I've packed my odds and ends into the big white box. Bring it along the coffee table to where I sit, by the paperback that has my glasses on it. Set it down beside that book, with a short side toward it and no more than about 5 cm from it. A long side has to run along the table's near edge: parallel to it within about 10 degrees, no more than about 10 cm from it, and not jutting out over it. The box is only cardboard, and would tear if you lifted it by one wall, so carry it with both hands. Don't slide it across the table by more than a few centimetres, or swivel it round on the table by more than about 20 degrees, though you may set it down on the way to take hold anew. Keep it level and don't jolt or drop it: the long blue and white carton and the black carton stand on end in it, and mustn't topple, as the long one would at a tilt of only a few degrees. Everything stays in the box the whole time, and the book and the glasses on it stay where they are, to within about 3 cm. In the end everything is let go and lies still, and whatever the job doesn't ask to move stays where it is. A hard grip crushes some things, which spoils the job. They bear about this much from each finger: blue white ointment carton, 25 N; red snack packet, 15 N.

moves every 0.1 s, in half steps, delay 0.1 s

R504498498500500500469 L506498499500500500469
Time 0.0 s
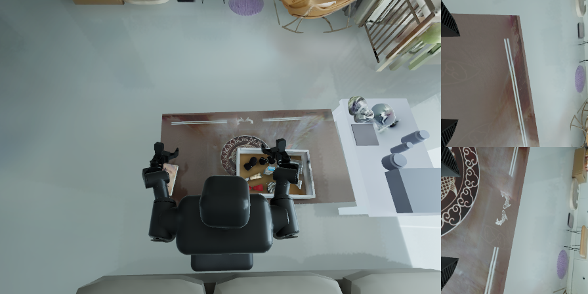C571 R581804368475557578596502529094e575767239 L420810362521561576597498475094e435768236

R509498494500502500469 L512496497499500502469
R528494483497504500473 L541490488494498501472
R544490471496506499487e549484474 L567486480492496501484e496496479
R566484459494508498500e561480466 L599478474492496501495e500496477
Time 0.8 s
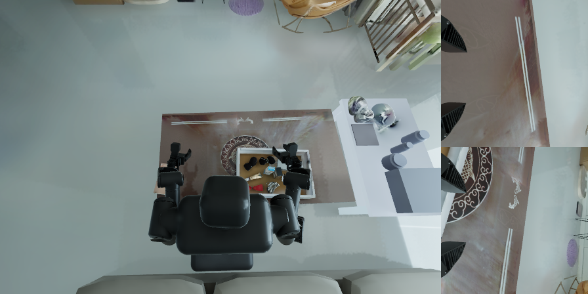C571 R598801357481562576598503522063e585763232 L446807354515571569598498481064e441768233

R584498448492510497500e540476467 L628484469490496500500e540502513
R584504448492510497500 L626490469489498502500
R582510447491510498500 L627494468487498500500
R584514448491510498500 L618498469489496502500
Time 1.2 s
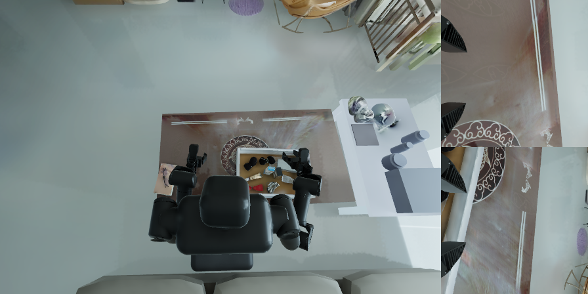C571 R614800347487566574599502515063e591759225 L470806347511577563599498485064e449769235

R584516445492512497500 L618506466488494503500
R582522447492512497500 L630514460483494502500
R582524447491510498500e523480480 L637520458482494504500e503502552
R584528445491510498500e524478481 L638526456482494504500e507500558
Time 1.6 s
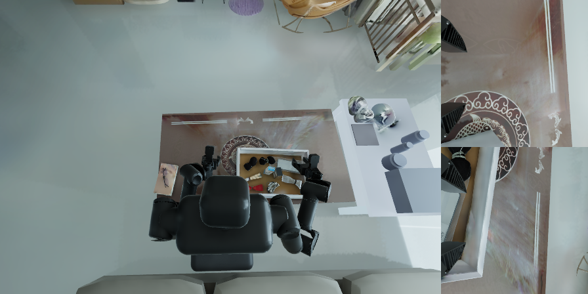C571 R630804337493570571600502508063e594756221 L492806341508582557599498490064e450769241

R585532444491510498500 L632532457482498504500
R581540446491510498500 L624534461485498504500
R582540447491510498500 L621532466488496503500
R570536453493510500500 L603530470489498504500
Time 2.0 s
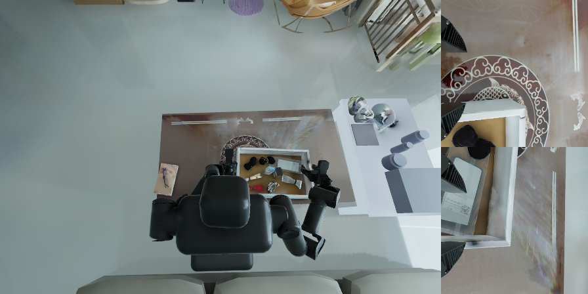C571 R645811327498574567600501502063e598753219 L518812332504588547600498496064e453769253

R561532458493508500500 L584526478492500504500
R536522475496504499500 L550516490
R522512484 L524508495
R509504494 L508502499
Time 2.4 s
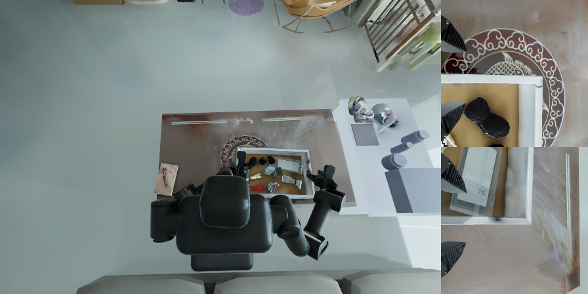C571 R655816320501576565600501498063e600751219 L532817328502591542600499497064e455766266

R506502495 Le498496516
R504500498 Le498496513
R504500498 L496502502
R504500498 L497502500
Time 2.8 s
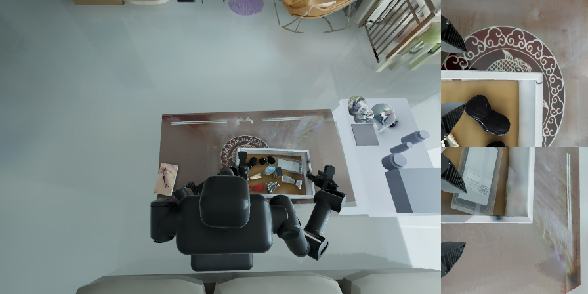C571 R655816320501576564600501498063e600751219 L533816328502590542600499496064e455765268

R504500498
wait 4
R501506498 L497508500499498502500
R501514498 L496514499
R502536497 L497536498
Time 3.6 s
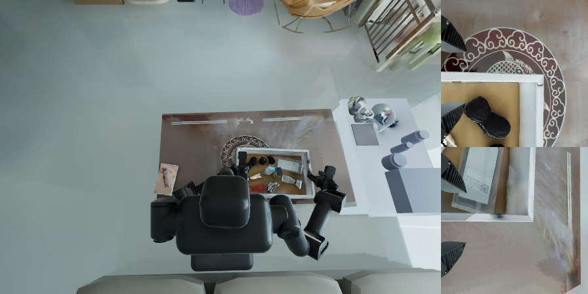C571 R656817320502576564600500498063e600751219 L532818328501591542600500497064e455765268

R500556497 L500554497e488498509
R497568498 L495566494e490498510
R493568500 L496564499
R494550501 L498544499
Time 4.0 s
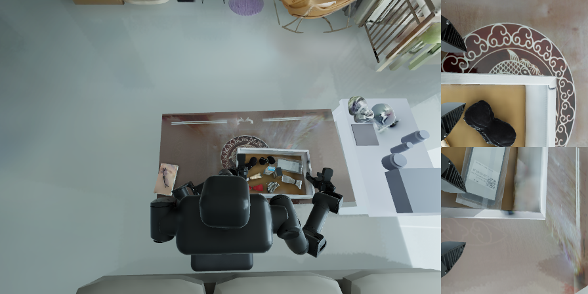C571 R657827319502576565600499498063e599753221 L532828328501591542600500497064e453765269

R494532501 L500528497
R496514502 L504510498
R496506502 L504502498
R496502502 L504498498
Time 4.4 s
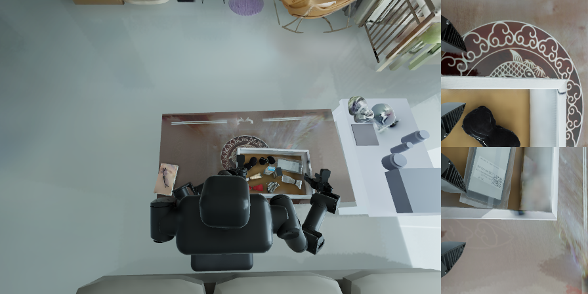C571 R657832319502577564600500497063e599754223 L531833328500591542600501497064e454765269

R496502502 L504498498
R496502502 L504500498
R496502502
R496502502
hold
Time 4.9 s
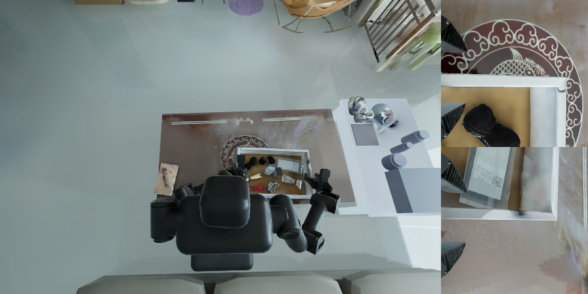C571 R657832319502577564600500497063e599754223 L532833328501591542600500497064e454765269

hold
hold
hold
R497500500500502500460 L500500500498500499460
R494500501500502500460 L503500500498500499460
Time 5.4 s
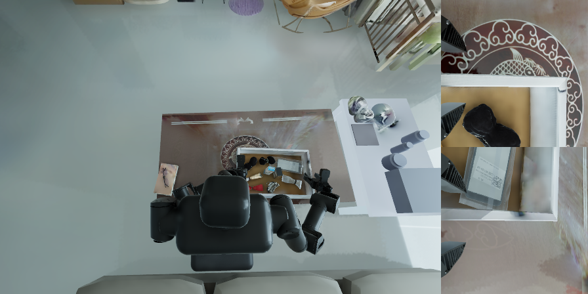C571 R657832319502577564600500497059e599754223 L532833328501591542600500497061e454765269

R494500501500500500460 L502500501500500500460
R500500500500500500463 L502500501500500500461
R500500500500500500475 L500500500500500500473e492494517
R500500500500500500487 L500500500500500500485e492494521
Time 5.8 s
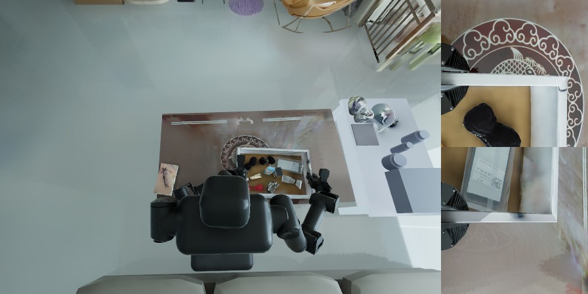C571 R656832319502577564600500497012e598754223 L532833328501591542600500497013e454765269

R500500500500500500489 L499500502500502500490
R500502500500500500489 L499502502500500500490
R500498500500500500489 L499498502500500500490
R500496500 L499496502
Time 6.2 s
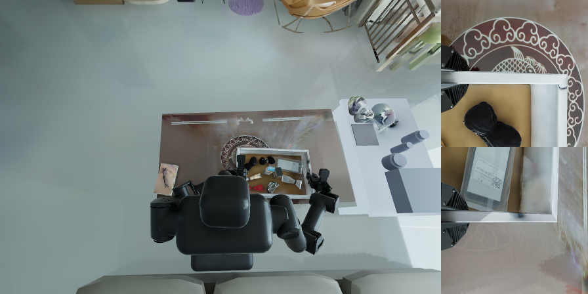C571 R656832319502577564600500497012e598754223 L533833327502591541600500497011e453764271

R500484500 L499484502
R500470500 L500470500e489492522
R503462502 L503462502e488490526
R506458505 L505460506
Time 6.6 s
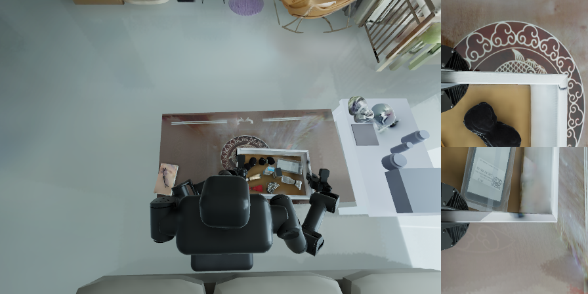C571 R655830318501578563600501497012e598754222 L532831327501591541600501497011e452764272

R506468505 L505472504
R505478504 L503482502
R504486505 L503490502
R505488504 L505492504
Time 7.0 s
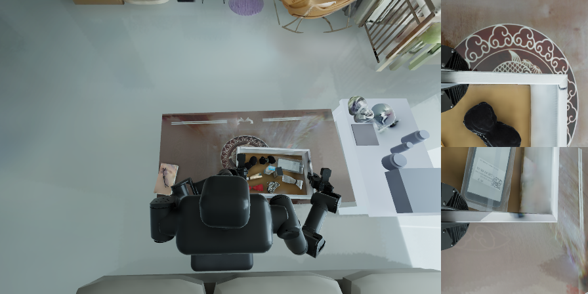C571 R655826318501577563600501497012e598753221 L532827327501591541600501497011e451763274

R505490504 L503494502
R505490504 L503494502
R506490505 L503494502
R506492505 L503494502
R504494505 L503496502
R502496504
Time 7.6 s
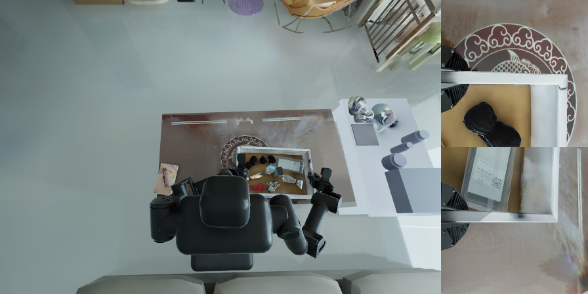C571 R655826319501577564600501497012e599753220 L532826327501591541600500497011e451763274

R502496501
hold
hold
hold
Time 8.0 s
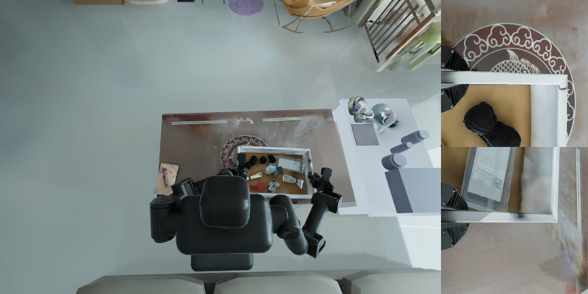C571 R655825319502577564600500497012e598753220 L532826328501591542600500497011e451763274

hold
L498500499
R499500502
R493500500 L493500500
R488500499 L488500499
R476502499 L477500498
R467504500 L468500496e464496508
R451504498 L452502494e451496506
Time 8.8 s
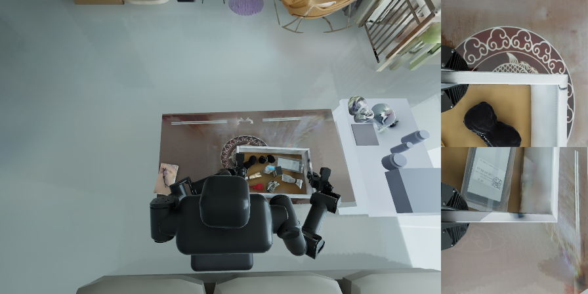C571 R653824319502577564600500497012e597753219 L529825327502591541600499497011e447763274

R441504498 L441500496
R426502499 L426500495502498501490
R416504499 L416502492
R401504498500496500490e466496465 L403502490
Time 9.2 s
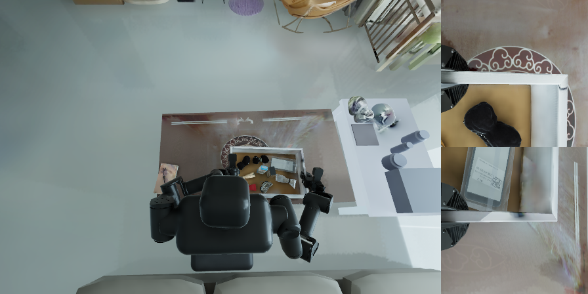C571 R640824319502576564600500497012e590754215 L517825327501591542600500498011e435762274

R394502498e469492462 L394500491
R385502496 L386500489499498502490
R378502499498496499490 L378500489
R374502501e468492469 L376500489499496502490e403466450
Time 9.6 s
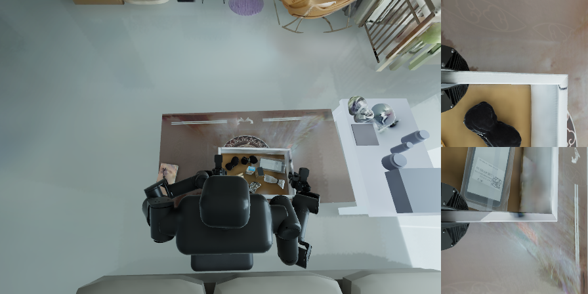C571 R619825319501577564600500498012e583754208 L496825325501591541600499499011e417758268

R374500501e479488472 L374500488e408458446
R374502498499494502490 L375502486
R373502500 L374500488500498503490
R379500502 L380500487500496503490
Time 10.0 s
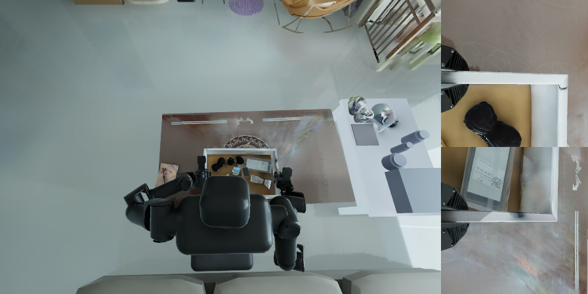C571 R595825319499577564600500500012e577753203 L472826323501591541600499500011e398749260

R384500501500496500490e490494490 L385500486
R394502501e506494492 L397502488
R403502500 L403502490500498503490
R417504500 L417506490
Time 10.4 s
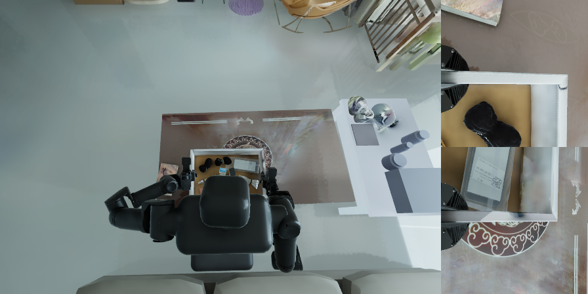C571 R574825319499577564600500502012e574752202 L451826321500591541600499502011e385736254

R427508500502496501490e504502505 L427508490500498503490e475460476
R443510502e521502508 L445512494e484474481
R454514501 L453516492
R466514502 L466516495499498502490
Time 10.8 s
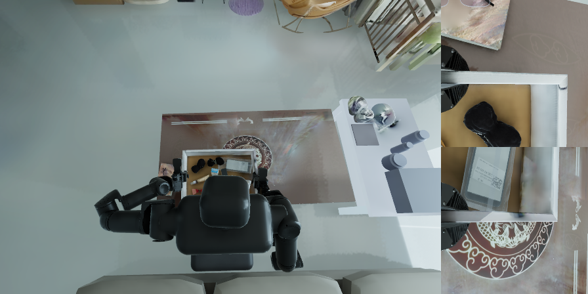C571 R562827319498577564600500503012e574753202 L439827320499591542600499503011e380728250

R475512504e520504513 L475516496
R483512502e535502514 L484516498
R489512502 L490514497
R493512500 L492514497
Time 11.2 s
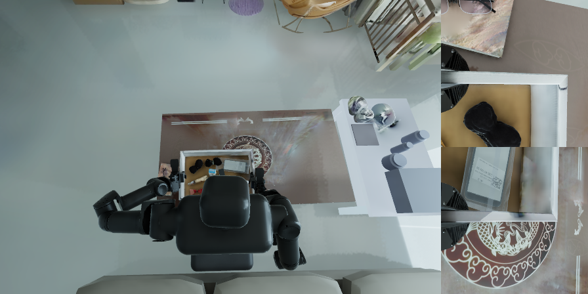C571 R559829319498577564600500503012e578753204 L435829319499591542600500504011e379727250

R494510501 L494514498
R494508501e530500513 L494512498
R496506502e536498515 L494510498
R496506502 L495508496
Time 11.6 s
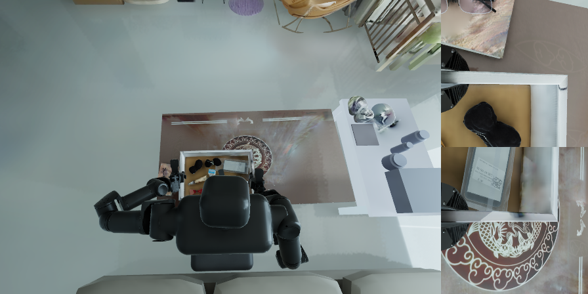C571 R558831319497577564600501503012e580753205 L435831319499591542600500504011e379728250

R496506502 L495508496
R496504502 L497508498
R497504500e520498510 L497508498
R497504500e524498511 L497506498
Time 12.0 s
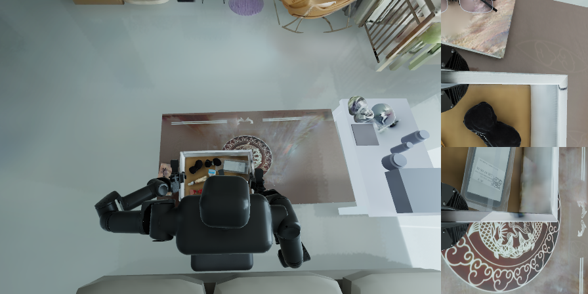C571 R558832319497577564600501503012e583753206 L435832319499591542600500504011e380728249

R496504502 L495506496
R494502501 L494504498
R496500499 L496504499
R496500499 L496504499
